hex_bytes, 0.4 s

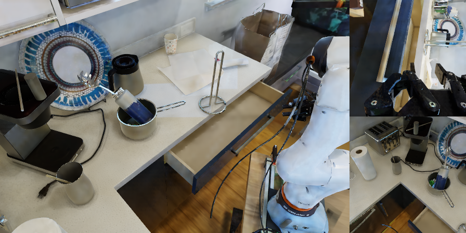R 521 786 790, -94 29 17, -28 -96 9, 44. Camera 824, 0 72 69, 100 0 0

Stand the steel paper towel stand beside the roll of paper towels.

840D6D7FA83188465659C
